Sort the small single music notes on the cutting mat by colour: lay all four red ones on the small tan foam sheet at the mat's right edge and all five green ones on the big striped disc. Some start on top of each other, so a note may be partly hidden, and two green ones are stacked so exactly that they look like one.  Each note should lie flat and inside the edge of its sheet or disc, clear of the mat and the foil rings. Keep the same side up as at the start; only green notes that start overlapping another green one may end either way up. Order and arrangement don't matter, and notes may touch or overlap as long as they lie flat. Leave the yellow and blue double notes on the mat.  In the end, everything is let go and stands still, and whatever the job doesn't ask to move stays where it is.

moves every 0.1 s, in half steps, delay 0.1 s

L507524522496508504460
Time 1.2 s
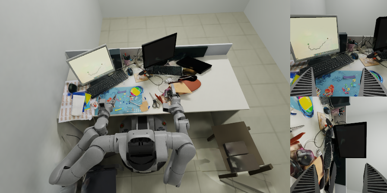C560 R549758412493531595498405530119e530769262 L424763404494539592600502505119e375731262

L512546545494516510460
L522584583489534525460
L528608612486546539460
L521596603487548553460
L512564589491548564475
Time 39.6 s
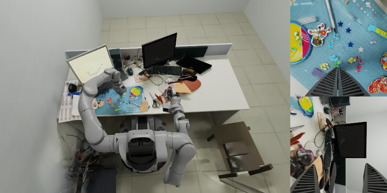C560 R549758412493531595498405530119e530769262 L439824440499600499431499428000e418693374

L502510500
L502508500
L502504498
L498502500
L496502502e510500502
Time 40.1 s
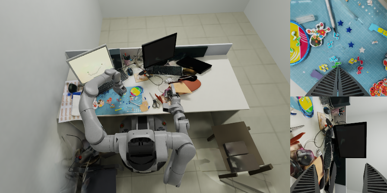C560 R549758412493531595498405530119e530769262 L439826440499600499430499428000e419694374

L488502503e510500502
L480500505
L474500507
L470502508
L478502505
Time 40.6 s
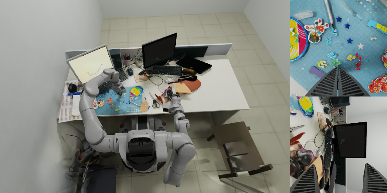C560 R549758412493531595498405530119e530769262 L436826441500600499430499428000e420694374

L482502501
L486502499
L488502499
L490496500
L492492500
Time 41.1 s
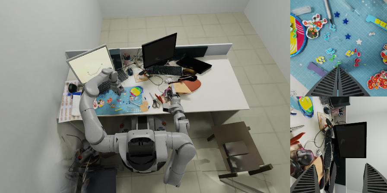C560 R549758412493531595498405530119e530769262 L433826442500600499430499428000e419695374

L494480500
L498472500
L500468502
L500470502
L502480500
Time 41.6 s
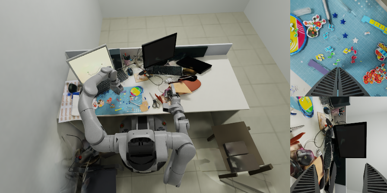C560 R549758412493531595498405530119e530769262 L432821441499600499430498429000e418693374

L502490500
L502496500
L502496500
L502496500
L502496500
L502498500
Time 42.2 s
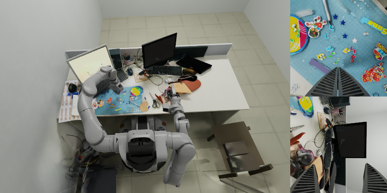C560 R549758412493531595498405530119e530769262 L432820441499600499430498428000e418691373

hold
hold
hold
L504496496500514502518
L508494492500530502518
L515496489500554500514
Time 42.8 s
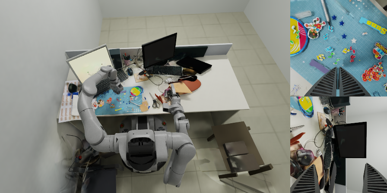C560 R549758412493531595498405530119e530769262 L433819440498600499424498435014e419691374

L517498485500570500500
L515504483498560500500
L513510485498544500500
L506508492500522500500
L504504494498508500500
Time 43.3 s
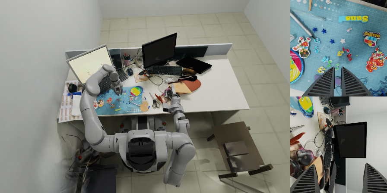C560 R549758412493531595498405530119e530769262 L435819438498600500404498472016e423692375

hold
hold
L502502496
hold
hold
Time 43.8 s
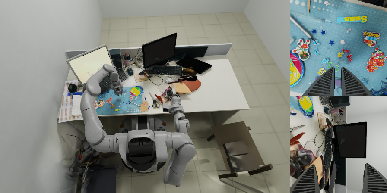C560 R549758412493531595498405530119e530769262 L435819438498600499404498473016e424692375

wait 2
L500516500500510500500
L500532500500518500500
L504532496500514498500
L504524496
L502514498
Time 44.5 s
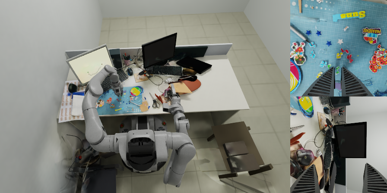C560 R549758412493531595498405530119e530769262 L435824438498600500402498481016e426696375

L502510500
L502506502
L502504502
L500502500500500500495
L500502500500500500495
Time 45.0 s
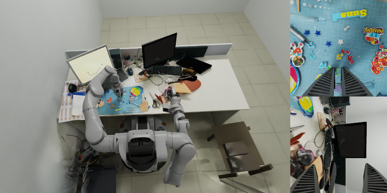C560 R549758412493531595498405530119e530769262 L435826438498600500402498481015e427697376

L502502500500500500495
L502502500500500500495
L502504500500500500495
L500502502500500500495
L500502502500500500495
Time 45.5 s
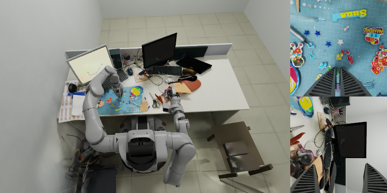C560 R549758412493531595498405530119e530769262 L435826438498600499402498482008e427697376

L500502500500500500495
L500502500502500500509
hold
L500496502
L502490502
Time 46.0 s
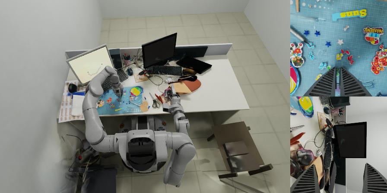C560 R549758412493531595498405530119e530769262 L435826438498600500402498482008e426696376

L502480502
L502472502
L506472504
L510474504
L508484504
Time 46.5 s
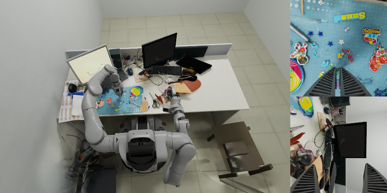C560 R549758412493531595498405530119e530769262 L436821438498600500402498482008e425694375

L506492502
L504496502
L502496502
L502496502
L502496502
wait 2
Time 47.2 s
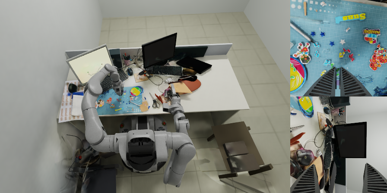C560 R549758412493531595498405530119e530769262 L437820438498600500402498482008e425692375

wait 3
L514490503500492500500
L528480505502486498500
L565486513506470498500
L591494521508456496500
L615500524510446495500
L625502524512440495500
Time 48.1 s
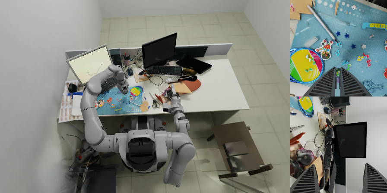C560 R549758412493531595498405530119e530769262 L455817442501600505412503453008e427689375

L619512522510442495500e532510506
L607522519508448494500e540528508
L572536504504464494500
L546536496502478496500
L522526497500490498500
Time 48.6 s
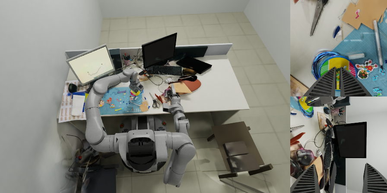C560 R549758412493531595498405530119e530769262 L479821446503599512436511424008e433691376

L508518498
L500510500500500500514
L502506498500500500511
L500504500500500500506
hold
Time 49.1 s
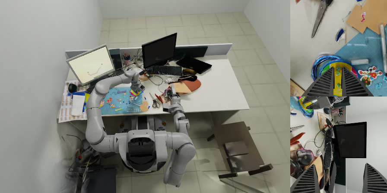C560 R549758412493531595498405530119e530769262 L480822446503599512437511423018e435693376

hold
L500504498
hold
hold
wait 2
L488488497500506502481
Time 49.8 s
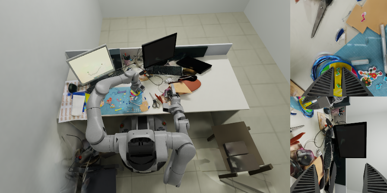C560 R549758412493531595498405530119e530769262 L480823446503599512437511423018e435693376

L474476495498512504481
L438470491496526506500
L411470486494538508500
L387480480492548508500
L377488480490552507500
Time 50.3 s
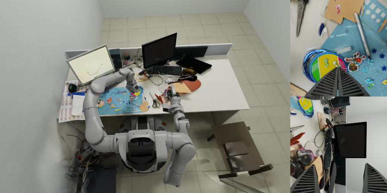C560 R549758412493531595498405530119e530769262 L464818442501600507419505442000e428690375

L381498480490548505500
L395504483490544503500
L425510484492530504500
L451512488494518502500
L480506495498510500500
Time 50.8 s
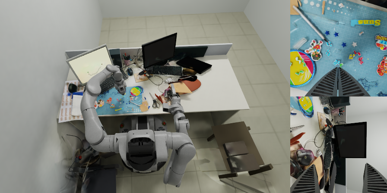C560 R549758412493531595498405530119e530769262 L442819439499600500404499471000e423692375

L492502498
hold
L496500500
L494500502
L496498502
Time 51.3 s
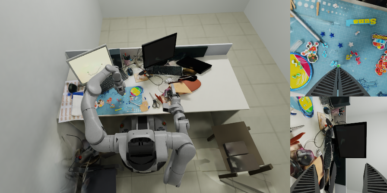C560 R549758412493531595498405530119e530769262 L441820438499600499404499473000e424693375

L498498502
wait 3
L498516502
L496530504
L498532500
L502526494
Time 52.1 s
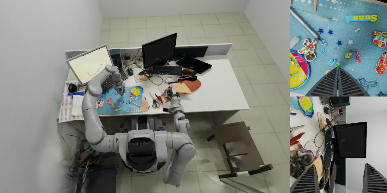C560 R549758412493531595498405530119e530769262 L440822439498600500404499472000e425695375

L504518494
L502514496
L500510498
L500508498
L500506498
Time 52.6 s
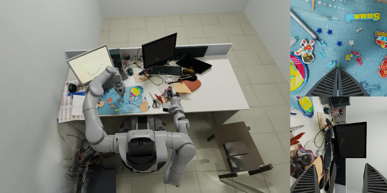C560 R549758412493531595498405530119e530769262 L440825439499600500404499473000e426697376

L498506498
L492506498
L488506495
L484506495
L480506495
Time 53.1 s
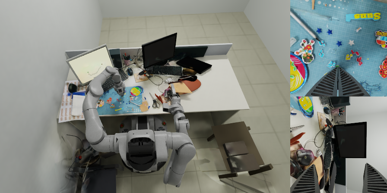C560 R549758412493531595498405530119e530769262 L440825439500600500404500473000e425697375

L478506495
L476506495
L486504493
L494502496
L500496496
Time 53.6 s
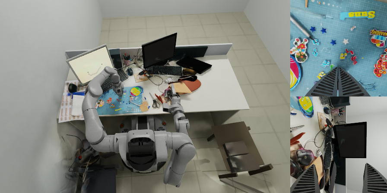C560 R549758412493531595498405530119e530769262 L436826439498600500404498473000e424697375

L500490498
L502482498500502502528
L506474498500506500528
L512470499500506500520
L510472498498508500500
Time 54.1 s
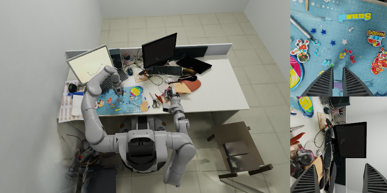C560 R549758412493531595498405530119e530769262 L436822438498600500403498475024e423695375

L508482498
L506492500e494498500
L506498498e490498498
L496504494
L498504494
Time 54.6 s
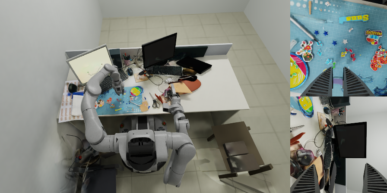C560 R549758412493531595498405530119e530769262 L438819439498600500403498478026e423694375

L500504496
hold
hold
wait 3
L500498500500490500510
L500496500500482500510
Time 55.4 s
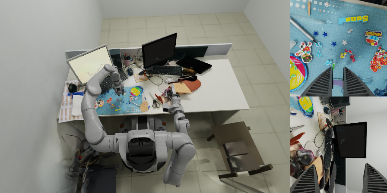C560 R549758412493531595498405530119e530769262 L437820438498600499403497477028e423694375

L504496502502460498500
L504496504502442500496
L498498504502420500495
L500498504502406500500
L498498502500400502500
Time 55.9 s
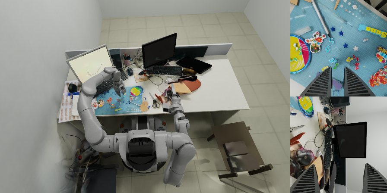C560 R549758412493531595498405530119e530769262 L440820438499600499430499429030e416691373

L500496502500398502500
L498498502500412502500
L498498502502428500500
L500502500502452500500
L498506496500470502500
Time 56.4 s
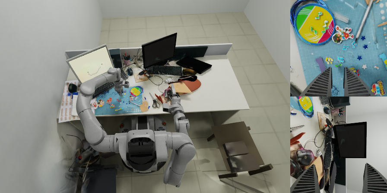C560 R549758412493531595498405530119e530769262 L441819439500600499488499401030e415689372

L500506496498486500500
hold
hold
hold
hold
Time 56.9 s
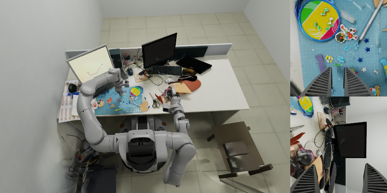C560 R549758412493531595498405530119e530769262 L441820439500600498498498400030e415690372

hold
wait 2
L500514500
L500526500
L500528502
L500522502
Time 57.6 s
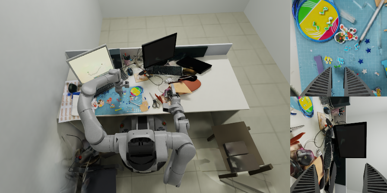C560 R549758412493531595498405530119e530769262 L441822439500600498498498400030e416691373

L500516502
L500510502
L500506504
L498504504
L498502504502500502495
